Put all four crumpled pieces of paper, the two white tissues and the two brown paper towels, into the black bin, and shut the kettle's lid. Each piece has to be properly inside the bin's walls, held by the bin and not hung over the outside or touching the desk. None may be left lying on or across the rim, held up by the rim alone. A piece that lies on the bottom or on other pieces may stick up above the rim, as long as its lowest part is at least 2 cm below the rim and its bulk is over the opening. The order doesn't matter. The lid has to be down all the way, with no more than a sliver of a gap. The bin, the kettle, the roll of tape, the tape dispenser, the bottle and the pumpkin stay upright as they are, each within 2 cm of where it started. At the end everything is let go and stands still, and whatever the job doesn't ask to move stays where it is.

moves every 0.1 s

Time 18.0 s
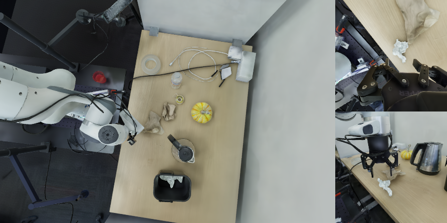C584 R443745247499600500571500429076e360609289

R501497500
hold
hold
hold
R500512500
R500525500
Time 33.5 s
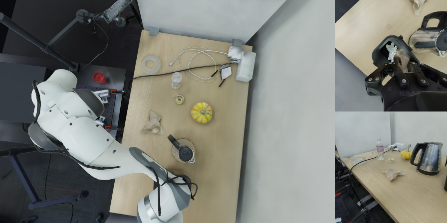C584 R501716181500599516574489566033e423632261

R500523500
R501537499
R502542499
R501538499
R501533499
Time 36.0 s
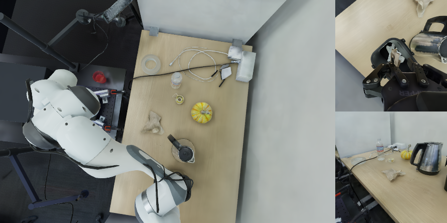C584 R497719185500599515568489572046e418627264

R461500544497483498500
R457509547496480497500
R458517550496477497500
R464516552495476497500
R474516556495475498500
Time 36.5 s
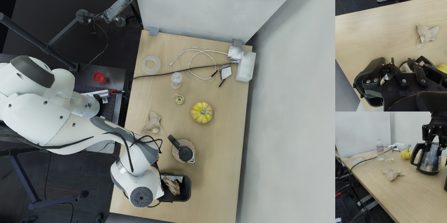C584 R479723212500600509532492594046e394611277

R478517558495475498500
R486517560496476498500
R490517560496477498500
R494525555496480499500
R495532550496482500500
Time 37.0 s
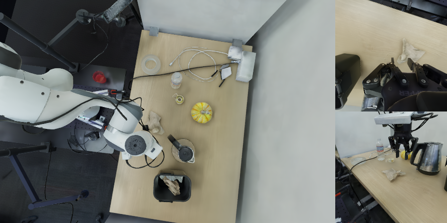C584 R473734243500600502489498599046e379608284

R497535529498488500500
R500532513499493500500
R501517499
R501506500
R501497500
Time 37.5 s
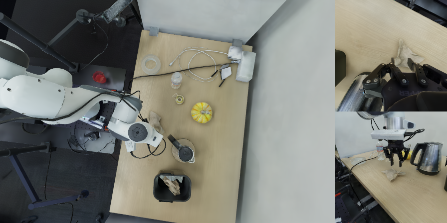C584 R473744249500600500479500598046e385608284

hold
hold
hold
R500512500
R501525501
R502537500
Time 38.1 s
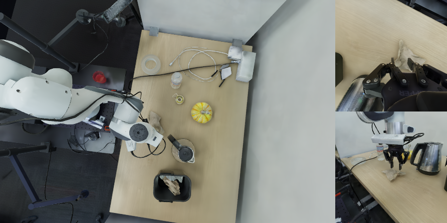C584 R472751249499600500480499598046e389609284

R501539500
R501529499
R501521500
R502509501500500499460
R502504500500500499460
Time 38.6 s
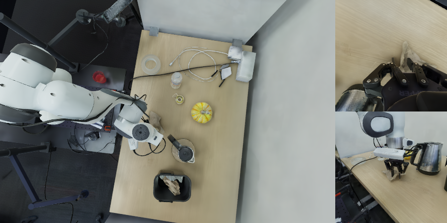C584 R472763249500600500480500598038e401613283

R501500500500500499460
R500501500500500500467
R500501500500500500478
R500501500500500500488
R500500500500500500489
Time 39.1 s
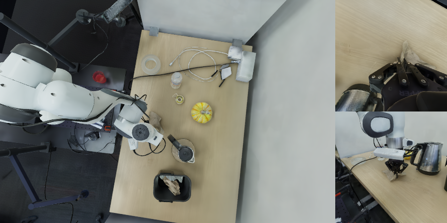C584 R472763249500600500480500598011e399612283

R500500500500500500489
R501486499500500500489
R501471498
R500449491
R498439484
R500441469500499501490
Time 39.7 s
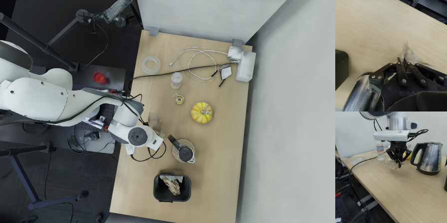C584 R473742244501600500480500598011e386609283

R501449459
R504463447
R505470442
R511476440500499501490
R516476441
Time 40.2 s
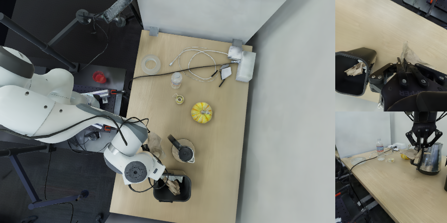C584 R476724215500600500479501598011e387610280

R524475444500499500490
R528475445
R534476449501499501490
R538477450
R540485454
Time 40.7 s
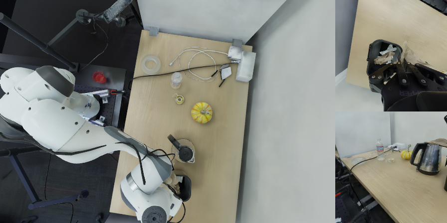C584 R493712188500600499478501597011e408618272

R537494455501499500490
R524512471
R514522484
R504514498
R502501499
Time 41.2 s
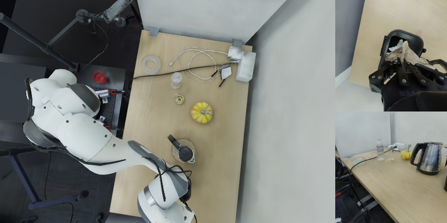C584 R502718177500600500477500597011e421629264

R499495500
R498498500
hold
hold
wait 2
R500511498
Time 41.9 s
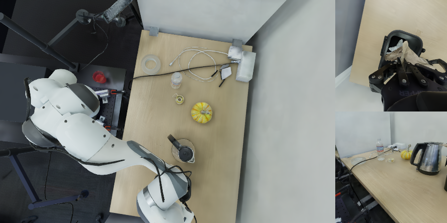C584 R502718177500600500477500597011e421629264

R500523497500499500490
R501534496
R502534498
R502524500
R501518501
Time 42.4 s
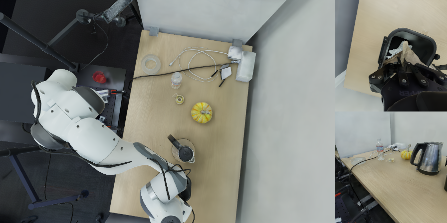C584 R502732176500600500476500597011e424632262

R501515500
R501517499
R501510499500500500514
R501503500500500500513
R501499500500500500513
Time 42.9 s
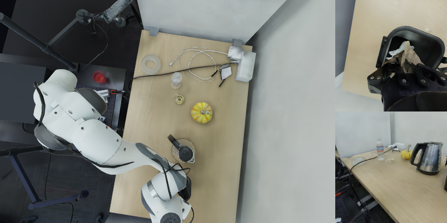C584 R502736176500600500476500597021e425633261

hold
hold
hold
hold
R500486500
R500472500
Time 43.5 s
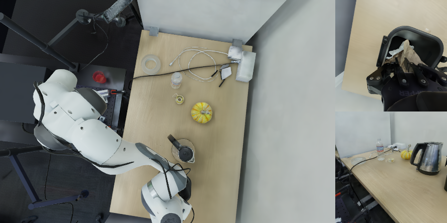C584 R502733176500600500476500597024e424632261

R499453500500500500508
R498446501500500500508
R499443500500500500540
R500442501500500501535
R500453500500500501540
